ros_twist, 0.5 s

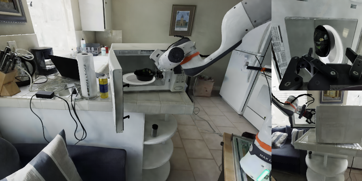R 620 -200 180, 53 -72 -45, -29 35 -89, 87. Camera 288 680 440, 44 -80 -41, -87 -49 2

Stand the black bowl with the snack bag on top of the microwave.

twist: {linear: {x: 0.001, y: 0.000, z: 0.000}, angular: {x: -0.01, y: 0.01, z: 0.01}}
gripper: {position: 0.087}
